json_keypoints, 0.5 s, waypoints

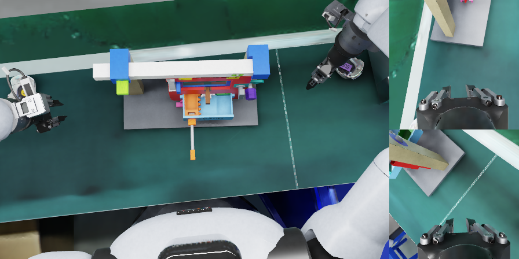R 398 -340 128, -24 28 -93, 60 -71 -36, 24. L 395 305 145, 22 -26 -94, -97 -19 -17, 30. Camera 120 -3 1273, 17 -2 -99, -11 -99 0
{"right": {"points": [426.7, -372.9, 240.1, 385.1, -324.0, 136.4, 411.6, -355.4, 120.3]}, "left": {"points": [368.7, 335.7, 258.4, 370.8, 300.3, 141.1, 418.9, 309.7, 149.6]}}

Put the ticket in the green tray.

{"right": {"points": [500.3, -437.7, 185.6, 463.9, -450.1, 69.7, 500.6, -476.1, 69.7]}, "left": {"points": [469.8, 396.9, 200.8, 452.7, 422.1, 82.1, 502.4, 414.7, 83.9]}}
